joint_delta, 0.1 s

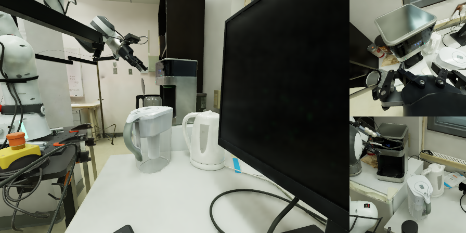R joints 23 -20 -7 -148 -68 151 -77, 517 111 309, 68 -24 -70, -44 -89 -12, 88. Camera 364 -817 221, 34 92 -19, 94 -34 0

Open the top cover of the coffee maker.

R439491525475217531682499
